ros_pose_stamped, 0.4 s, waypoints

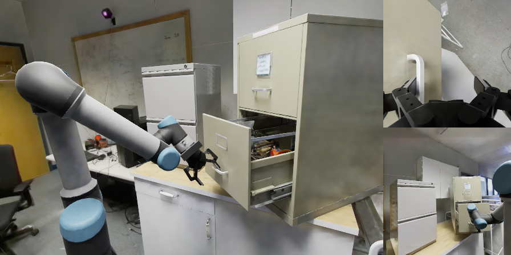R 426 -194 198, 21 -57 -80, -69 49 -53, 85. Camera -245 -558 594, 81 54 -23, 54 -84 -5
pose: {position: {x: 0.4264, y: -0.1936, z: 0.1976}, orientation: {x: 0.390, y: -0.864, z: 0.317, w: 0.023}}
gripper: {position: 0.0849}

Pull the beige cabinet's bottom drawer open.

pose: {position: {x: 0.4017, y: -0.1753, z: 0.1976}, orientation: {x: 0.390, y: -0.864, z: 0.317, w: 0.024}}
